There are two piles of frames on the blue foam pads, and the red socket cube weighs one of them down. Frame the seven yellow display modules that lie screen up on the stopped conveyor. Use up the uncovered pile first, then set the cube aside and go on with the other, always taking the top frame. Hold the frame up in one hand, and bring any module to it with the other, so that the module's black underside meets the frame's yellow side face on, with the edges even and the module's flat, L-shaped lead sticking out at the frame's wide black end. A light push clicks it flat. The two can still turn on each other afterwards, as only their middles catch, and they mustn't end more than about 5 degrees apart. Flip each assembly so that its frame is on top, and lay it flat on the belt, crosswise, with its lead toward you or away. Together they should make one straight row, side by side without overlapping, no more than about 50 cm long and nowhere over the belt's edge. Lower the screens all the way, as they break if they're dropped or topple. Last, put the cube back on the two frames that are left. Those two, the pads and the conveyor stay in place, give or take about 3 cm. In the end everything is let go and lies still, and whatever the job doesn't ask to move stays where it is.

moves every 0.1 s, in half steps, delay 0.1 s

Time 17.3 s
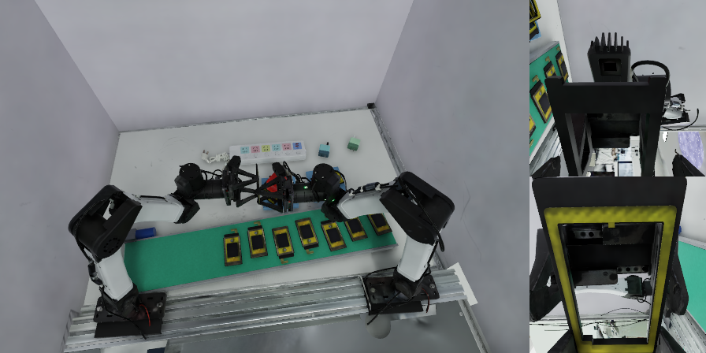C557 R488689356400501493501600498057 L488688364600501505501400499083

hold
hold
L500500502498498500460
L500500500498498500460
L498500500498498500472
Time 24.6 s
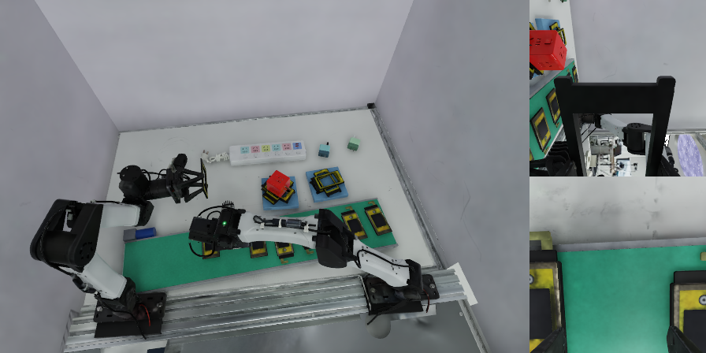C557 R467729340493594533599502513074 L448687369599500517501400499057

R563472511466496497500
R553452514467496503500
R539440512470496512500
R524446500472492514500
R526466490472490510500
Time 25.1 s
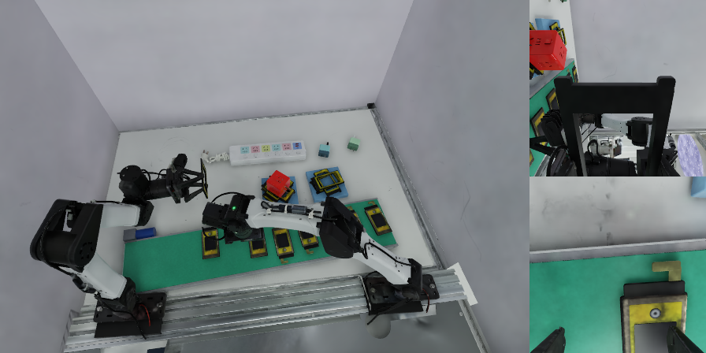C557 R479731344501598518599497511074 L448687369599500517501400499057

R520476491474490510500
R515476492478492511500
R506468499484494514500
R498462500487496516500
R494462499489496517500
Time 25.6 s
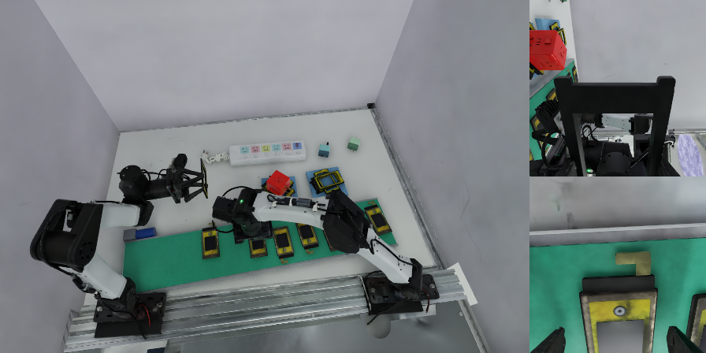C557 R485733343504600507599495514074 L448687369599500517501400499057

R496466497489496517500
R500468500488496514500
R498468502490496515500
R490462502493496517500
R488460500496496516500
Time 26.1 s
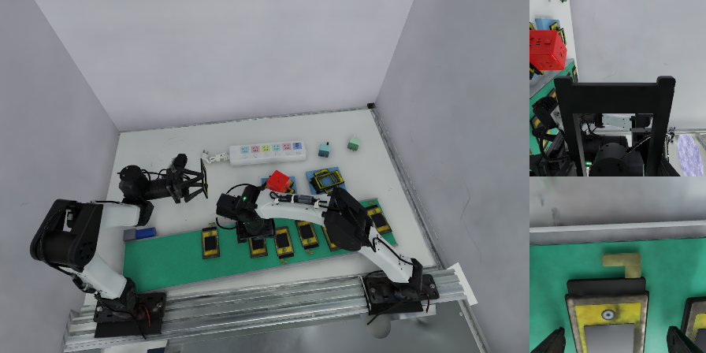C557 R487735343504600502599496514074 L448687369599500517501400499057

R484458498496496516500
R484458500498496516500
R484458500498498516500
R486460502498498516500
R490472502498500512500
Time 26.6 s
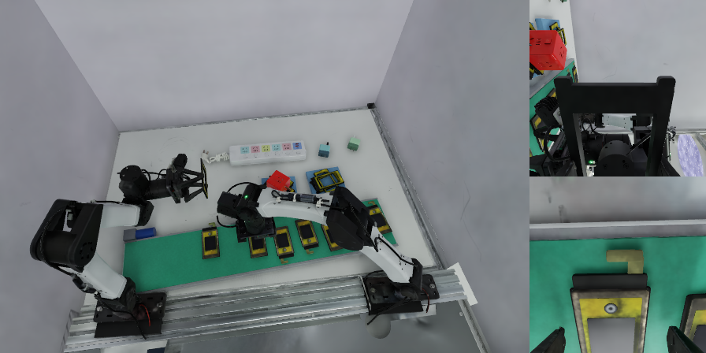C557 R486731343498600501599501515074 L448687369599500517501400499057

R496490501
R502510498
R505516497
R505514497
R500510500
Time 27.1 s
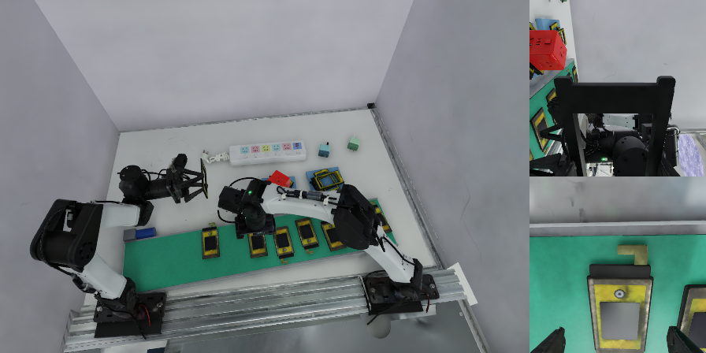C557 R485728343495600500599505515074 L448687369599500517501400499057

R500510500
R500510500
R500510500
R500510500
R500508500
R502514500499500496500
R504520503
R504526503499500494500
R502524502499500494500
R503524505499500494500
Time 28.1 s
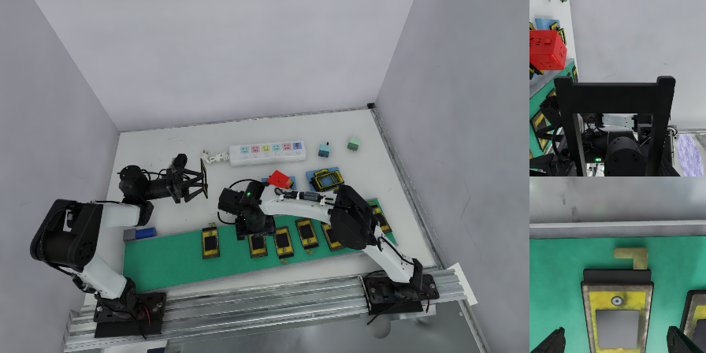C557 R486731343497600499599503515074 L448687369599500517501400499057

R501516504
R499510506
R497506508500500498500
R497510508
R497512506
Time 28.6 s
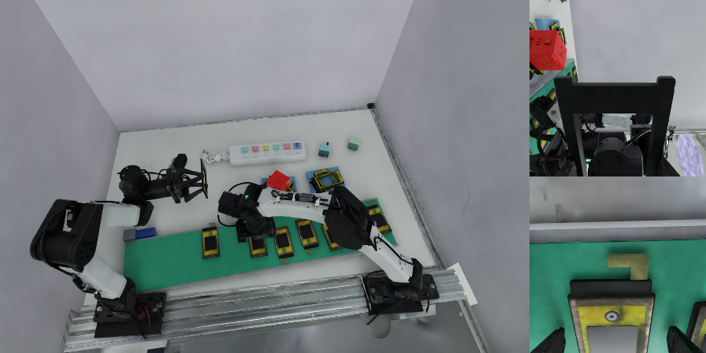C557 R486736342501600498599500515074 L448687369599500517501400499057

R497508508
R497504508
R497504508
R497504508
R497504506
R497504506
R497504508
R497504506
R497504506
R499504504
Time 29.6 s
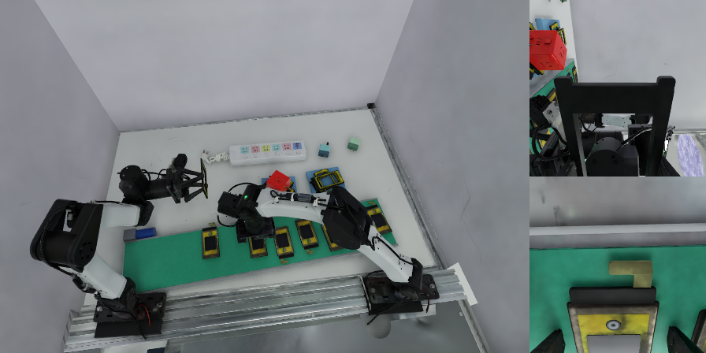C557 R486736343501600498599500515074 L448687369599500517501400499057

R500504502
R502504502
R502504500
R504504501
R504504501
R504504501
R504504501
R504504501
R502504500
R502504500501500496465
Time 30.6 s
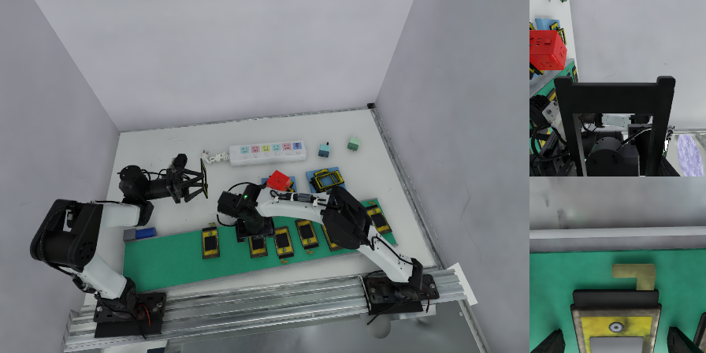C557 R486736343500600498599500515074 L448687369599500517501400499057

R502504500501500496465
R504502499499500496477
R505504497498500498486
R505504497498500498486
R505504497498500498486
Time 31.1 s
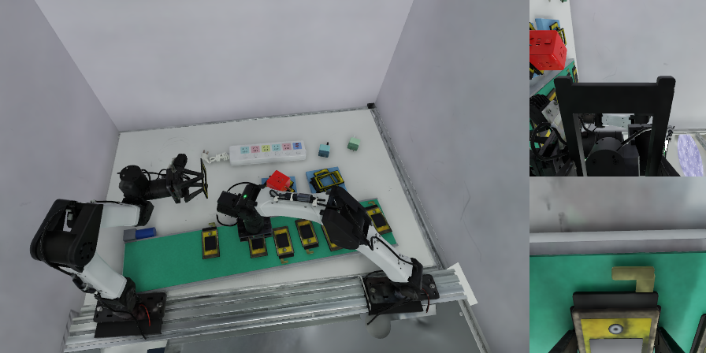C557 R485736344501600499599500515055 L448687369599500517501400499057

R505502497
R505502497
R502498498
R502494498500500500490
R502482498502500502490
R500468498
R502456498501500504490
R500442498
R502430500501500508490
R501416504500500512490
R500406514500502528490
